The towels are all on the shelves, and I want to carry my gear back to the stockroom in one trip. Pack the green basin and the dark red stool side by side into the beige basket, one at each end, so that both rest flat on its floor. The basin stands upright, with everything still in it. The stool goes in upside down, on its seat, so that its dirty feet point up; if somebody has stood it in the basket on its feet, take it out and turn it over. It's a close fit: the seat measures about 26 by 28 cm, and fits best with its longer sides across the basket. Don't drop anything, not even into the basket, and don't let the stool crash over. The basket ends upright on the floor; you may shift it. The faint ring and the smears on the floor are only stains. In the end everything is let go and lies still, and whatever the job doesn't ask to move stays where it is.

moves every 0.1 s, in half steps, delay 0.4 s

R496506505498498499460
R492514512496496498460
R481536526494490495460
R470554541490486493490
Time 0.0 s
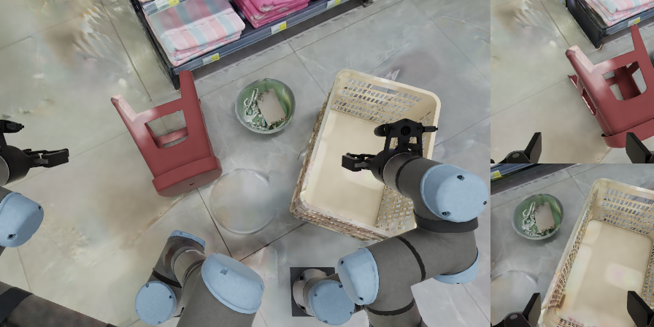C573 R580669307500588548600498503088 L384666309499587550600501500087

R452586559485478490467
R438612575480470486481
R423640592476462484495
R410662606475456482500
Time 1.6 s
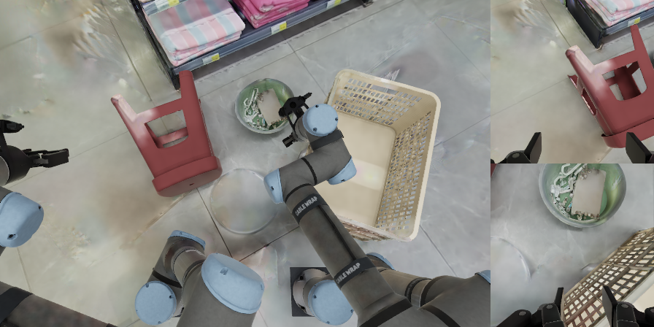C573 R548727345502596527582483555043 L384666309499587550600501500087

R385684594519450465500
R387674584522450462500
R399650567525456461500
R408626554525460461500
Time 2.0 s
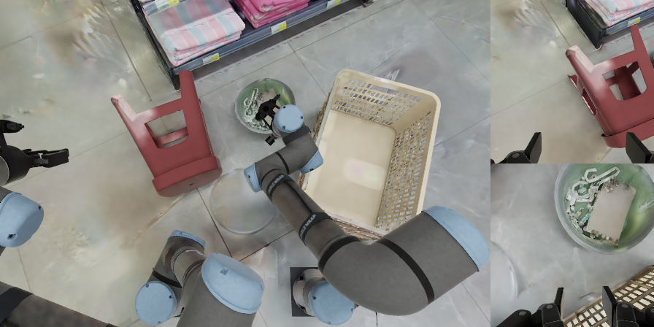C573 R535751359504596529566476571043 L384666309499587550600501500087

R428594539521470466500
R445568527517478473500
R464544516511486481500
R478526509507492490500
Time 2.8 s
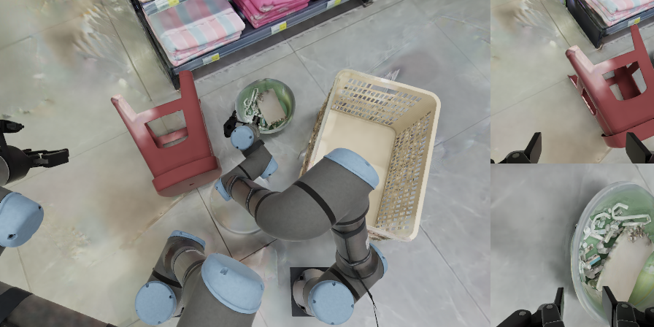C573 R515781373517587547532450581043 L384666309499587550600501500087

hold
hold
hold
hold
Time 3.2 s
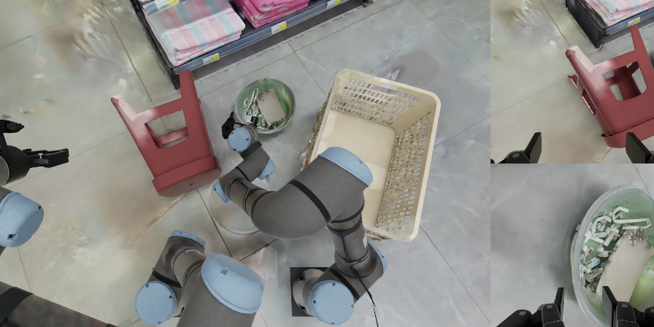C573 R514782373518586548530449580043 L384666309499587550600501500087

R502510505
R504518511
R508544526
R511566543500502500500
R515586553
R518598560
R520594556
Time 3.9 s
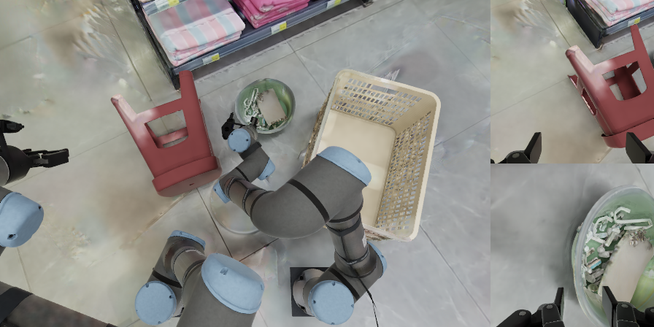C573 R514783373518586548530448580043 L384666309499587550600501500087

R520586551
R516570541
R513554533
R509536524
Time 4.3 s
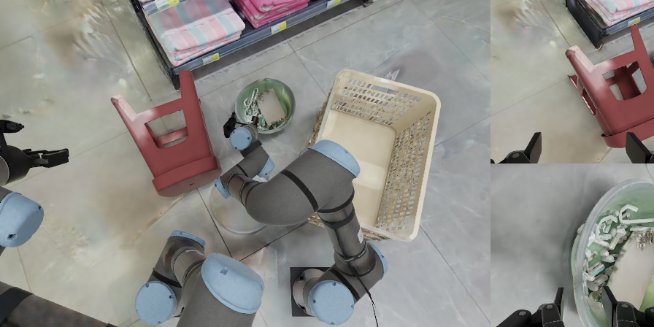C573 R515793379518586548530448580043 L384666309499587550600501500087

R506522516
R502510510
R502504505
hold
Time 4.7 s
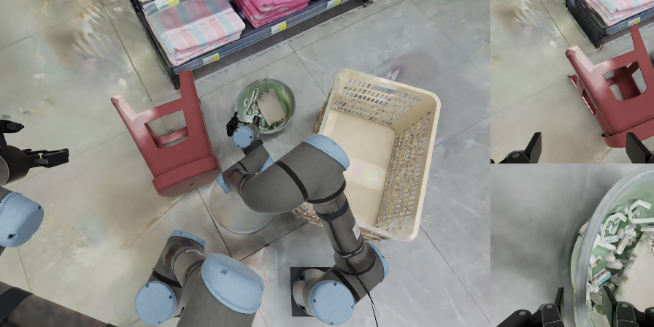C573 R517802384519586548530448580043 L384666309499587550600501500087

hold
hold
hold
hold
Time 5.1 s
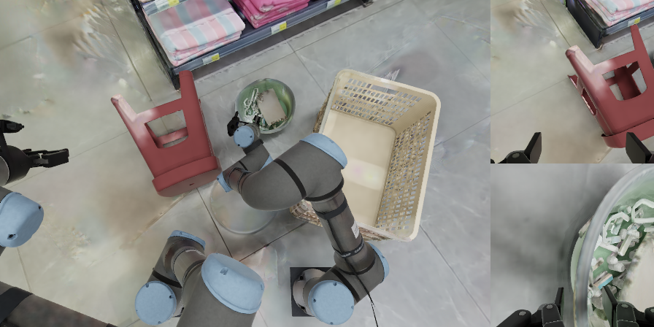C573 R518804385519586548531449580043 L384666309499587550600501500087

hold
R498500499500502500460 L504506506499504502478
R498498499500502500460 L506512512498508504478
R498498499500502500460 L517530530498518510478
L526548543495526515490
R497490501500500500468 L541572568492540525491
R497482501500500500483 L556594587492550531500
R501458503500500500485 L572616609490562540500
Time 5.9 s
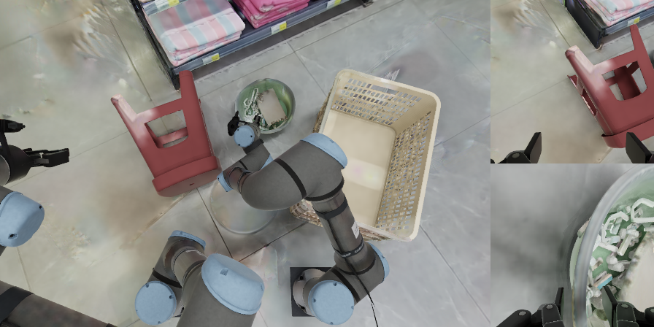C573 R518804385519586548531449580038 L384666309499587550600502499081

R503434504500500500485 L585634624491568547500
R509400504500502500485 L596644634492572554500
R515372505 L602650639493574557500
R527338508500506500490 L608652640497570558500
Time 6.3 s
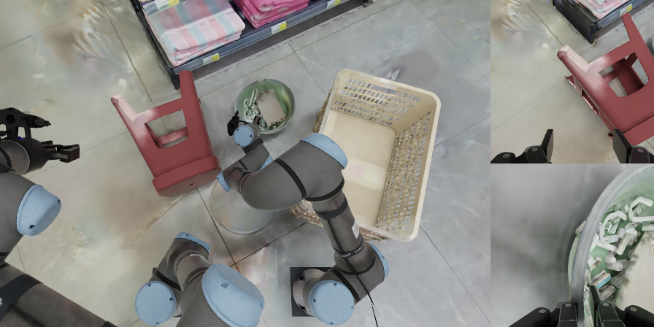C573 R518803385519586548531449580016 L388674316498588548598511484065

R536312508500508500490 L613654640500568560500
R543292507500512500490 L615652636503564559500
R548280505500514500490 L616650633507560559500
R551274500500518500490 L613640622509554555500
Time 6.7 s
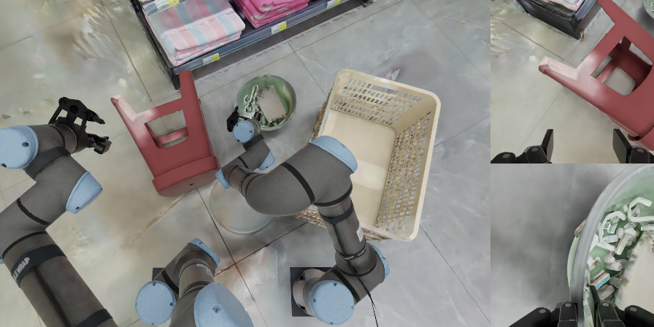C573 R518793386519586547532449580016 L399691332493589546585529456065

R549270495502520501490 L609632611511548552500
R550272484502526501490 L596612592510538545500
R551274477503532499490 L584596575511532538500
R558286466501542498490 L565572555509522528500
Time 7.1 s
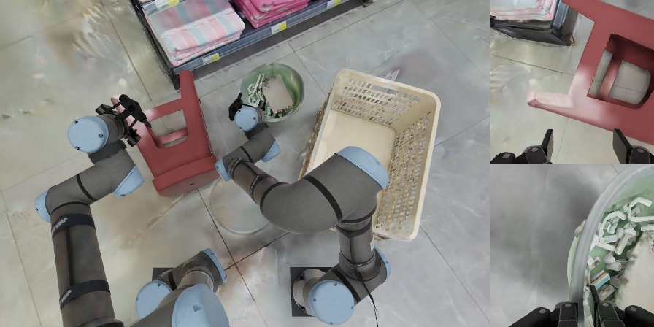C573 R522769386521586546535449579016 L411709349484586549561548436065

R566298458501552498490 L548554538508516521500
R578328453500562500490 L531536524505510513500
R587356448502572501490 L518522513503506508500
R596394448502580501490 L511512505
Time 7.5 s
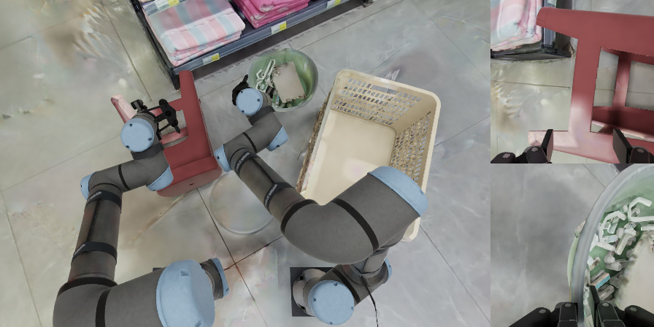C573 R528743385526586544543449575016 L423723361478579556538560430065

R600422448502584501490 L505506503
R602448449503588499490 L504504500
R604466450501590498490
R605480450501592498490
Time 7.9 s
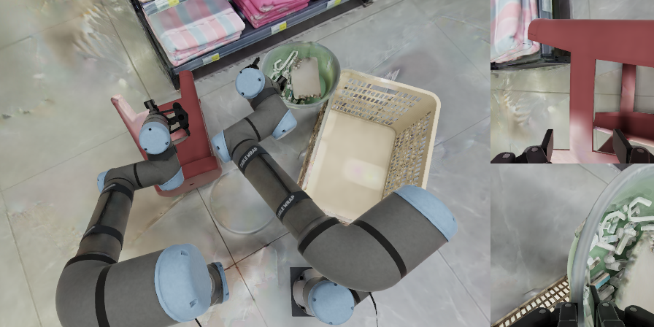C573 R536722380536586536560449562016 L427728365475576560530565430065

R607490451501592498490
R609500452500594500490
R611504453500594500490
R613506454500596500490
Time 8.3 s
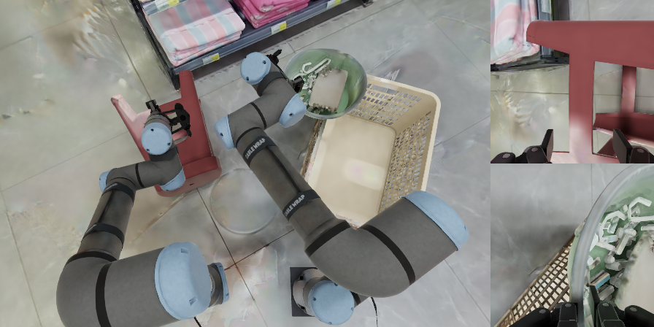C573 R548714373546586522578449537016 L428728365475576560529565430065

R614508452500596500490
R615510453500598500490
R616510451500600500490
R618510452500600500490
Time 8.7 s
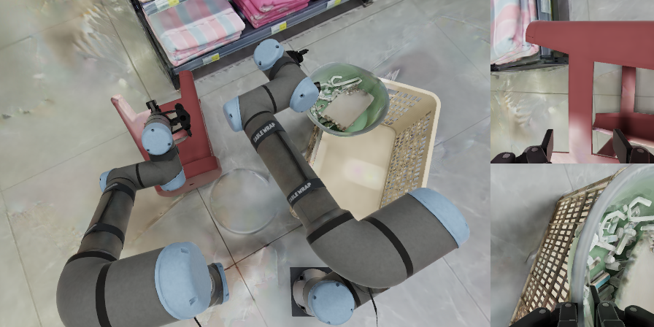C573 R561713367551586502586449504016 L428728365475576560529565430065

R618510452498602499490
R621510451498602499490
R621508451498602499490
R623508450500604500490
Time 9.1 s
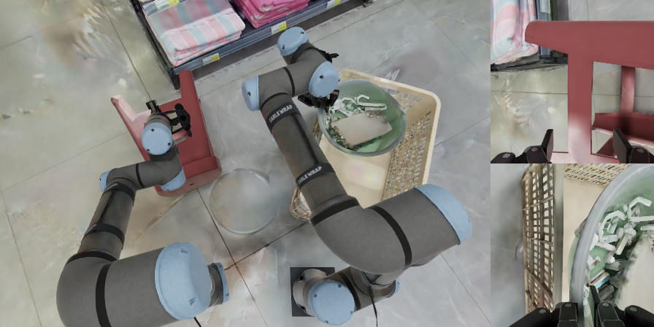C573 R574714362548586482581449470016 L428729365475576560529565430065

R623508450500604500490
R624506448500604500490
R624506448500604500490
R622504447500604500490
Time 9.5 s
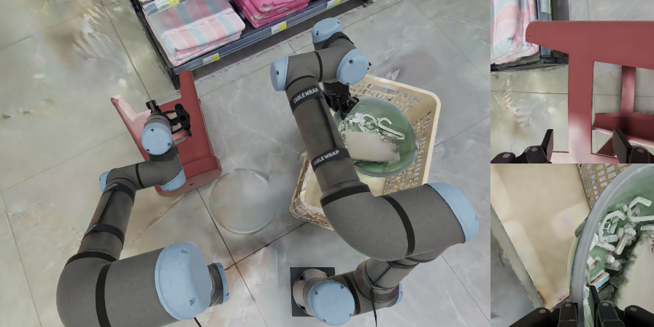C573 R589715356536586464561449440016 L428728365475576560529565430065

R622504447500604500490
R614502450500598500490
R606502453500592500490
R590502459500580500490
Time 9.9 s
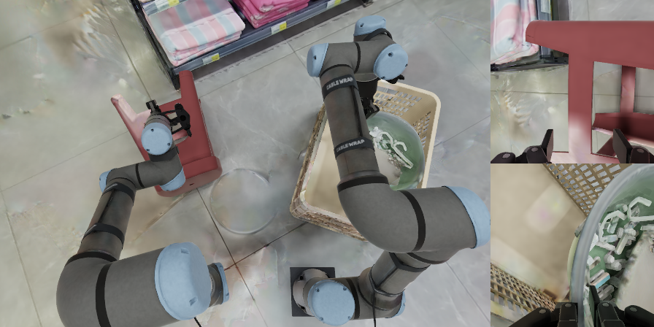C573 R603716350518586452530449419016 L428728365475576560529565430065

R577500464499568502490
R559500473499552502490
R543500480499538502490
R528502489499524502490
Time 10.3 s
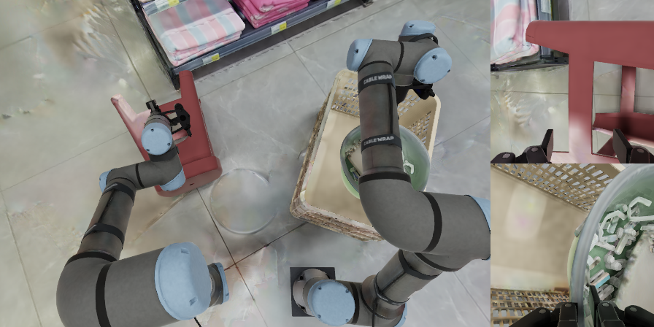C573 R617716344497586449495449414016 L428728365475576560529565430065

R517502492500514500490
R511502496500508500490
R505502498
R504502500
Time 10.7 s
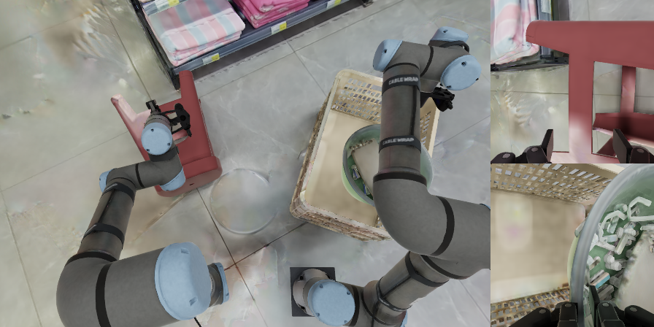C573 R625716340485586451475449418016 L428728365475576560529565430065

hold
hold
hold
hold
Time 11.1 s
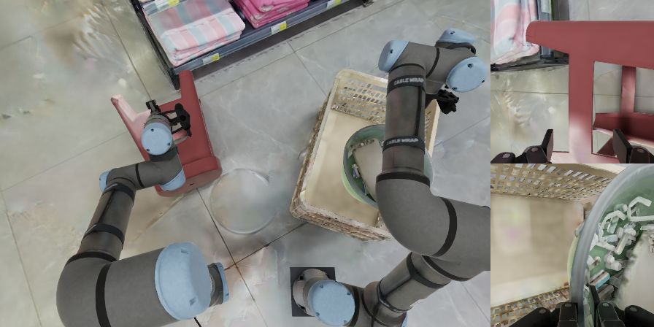C573 R626716339483586452471449419016 L428728365475576560529565430065

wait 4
R498508499
R498514499
R499538497
R500558496
R500590496498502499490
R501616494
R502638492497504501490
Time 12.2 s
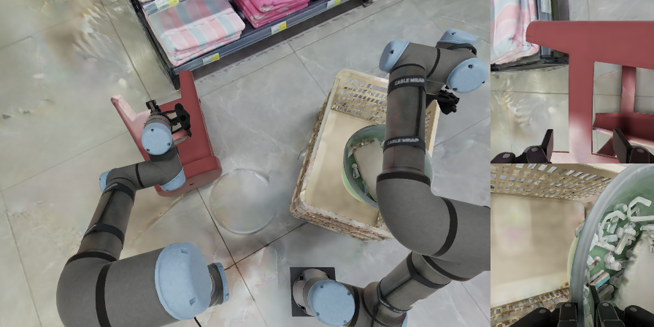C573 R627717340483586452471449419016 L428728365475576560529565430065

R503654488
R504664486
R504670486
R505672485
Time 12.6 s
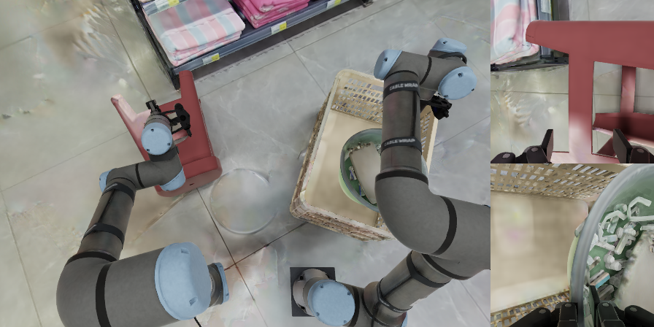C573 R627726339483586452470449419016 L428728365475576560529565430065

R505674485
R505674485
R505674485
R503672484
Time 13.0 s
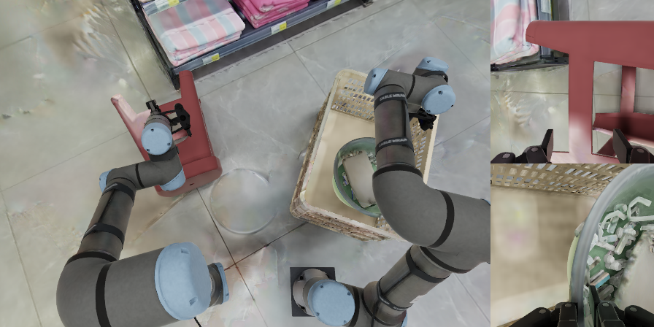C573 R627745338482586452470448420016 L428728365475576560529565430065

R502668481
R500654480
R497642479
R497622479
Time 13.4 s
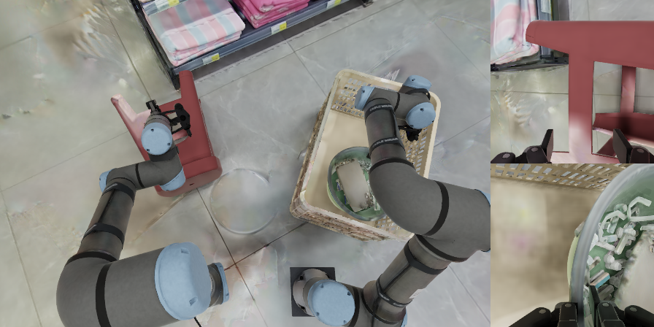C573 R628765337481585452470448420016 L428728365475576560529565430065

R494606480
R494588480
R494574480
R493558481
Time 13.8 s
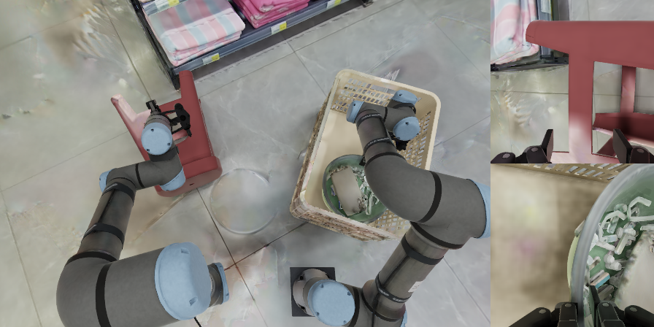C573 R628784335481586452469448420016 L428728365475576560529565430065

R495546482
R495530487
R496520489
R497512492
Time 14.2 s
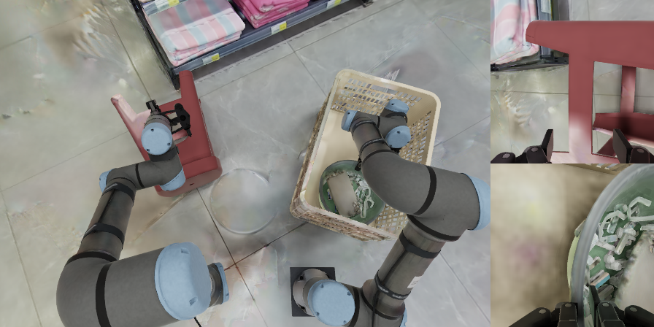C573 R627795333481586452469448420016 L428728365475576560529565430065

R498506495
R497504496
R497502496
hold
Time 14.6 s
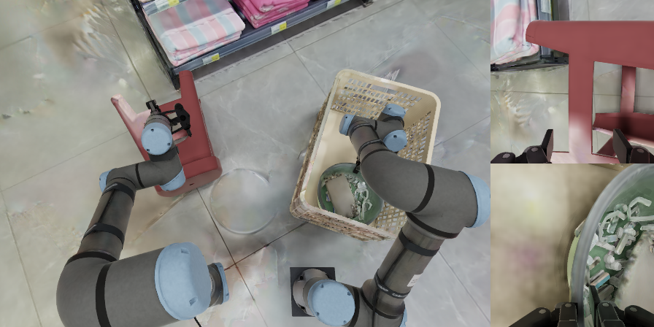C573 R627800332481586452469448420016 L428728365475576560529565430065

hold
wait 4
R502500501500500500528 L497508507
R502500501500500500528 L494514513
R505492504502500501528 L488536530
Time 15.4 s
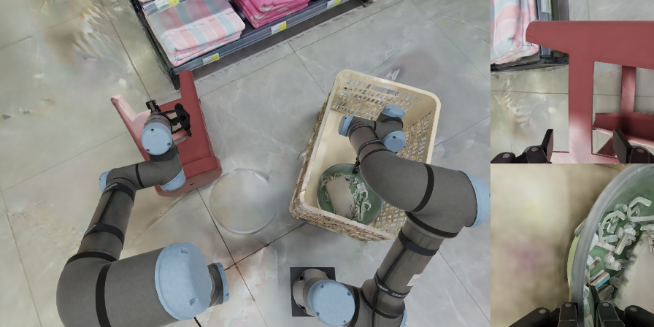C573 R626800331481585451469448420016 L428728365475576560529565430065

R505484509503500499528 L482554547
R509466522503500499521 L477570558
R512450530503500499506 L473582567
R518430542 L474580565
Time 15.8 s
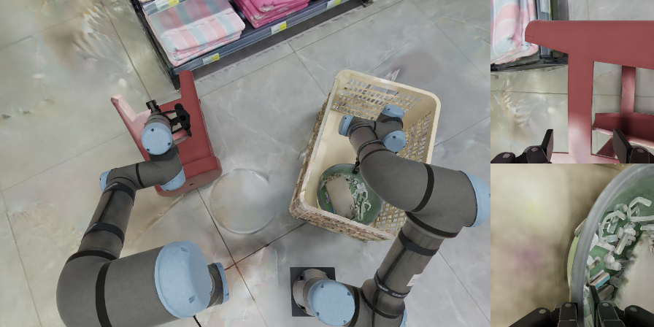C573 R626800331481585451469448420019 L428729365475576560529565430065

R521414550 L475576561
R520420547 L477568553
R518428542 L480558548
R512450530 L484548539
